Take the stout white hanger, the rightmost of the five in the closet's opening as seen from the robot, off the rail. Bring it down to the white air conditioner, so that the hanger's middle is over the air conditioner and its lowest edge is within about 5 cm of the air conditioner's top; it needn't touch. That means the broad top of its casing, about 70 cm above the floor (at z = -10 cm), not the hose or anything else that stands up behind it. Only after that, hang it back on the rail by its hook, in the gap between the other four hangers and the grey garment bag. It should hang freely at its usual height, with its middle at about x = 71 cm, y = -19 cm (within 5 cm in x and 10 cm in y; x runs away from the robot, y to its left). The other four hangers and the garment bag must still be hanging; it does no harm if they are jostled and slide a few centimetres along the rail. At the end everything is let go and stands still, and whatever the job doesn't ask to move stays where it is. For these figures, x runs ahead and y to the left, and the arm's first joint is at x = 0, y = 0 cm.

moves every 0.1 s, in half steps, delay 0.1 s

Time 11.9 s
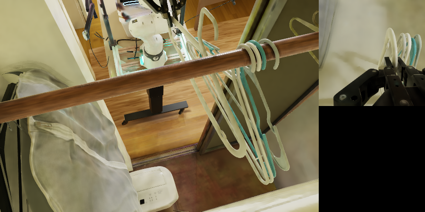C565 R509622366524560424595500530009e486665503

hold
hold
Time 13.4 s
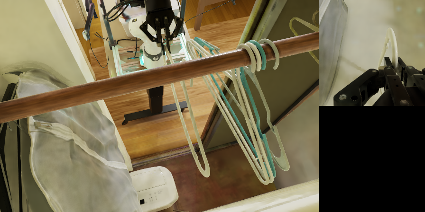C565 R505655363516567428598499520009e485669515

R496702501503512503491
R496700499503512503491
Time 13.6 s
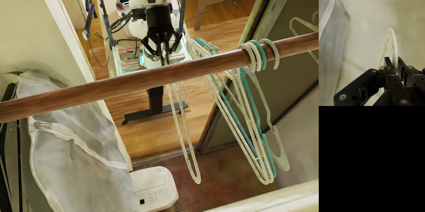C565 R505669361513569429598499518009e486670518

R497698497503512503491
R497694495503510503491
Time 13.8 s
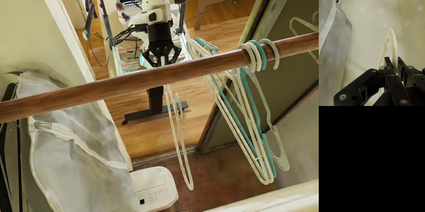C565 R504684359511570430599499515009e487671519

R495692495503508503491
R493690492506508501491
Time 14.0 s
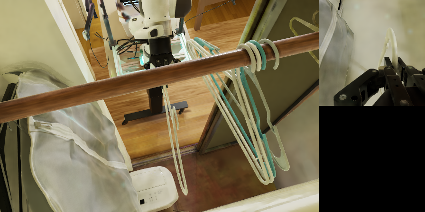C565 R504698358509572431599499513009e487671519

R492690488506506501491
R494688482508504502491
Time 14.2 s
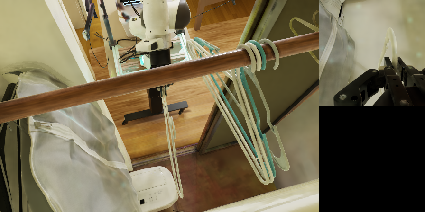C565 R504711357508573433599499511009e488670517

R495688478507504504491
R495686474509502504491
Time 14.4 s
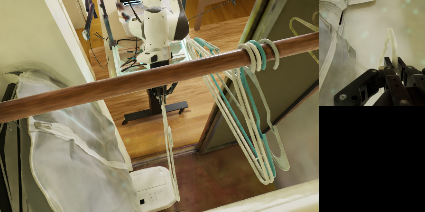C565 R503725355507575434599499510009e489668513

R496686472509502504491
R496686471510502502491
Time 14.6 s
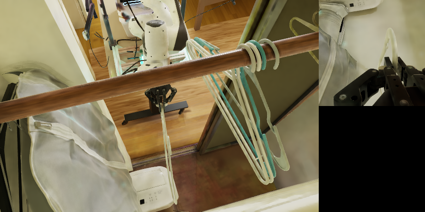C565 R503739353507577437600499509009e490666506

R495686468510502502491
R493686466510502502491
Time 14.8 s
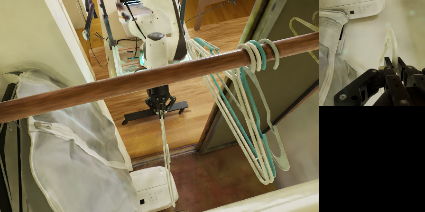C565 R503752350506579439600500509009e491664496

R491684465510502502491
R487684464508502502491
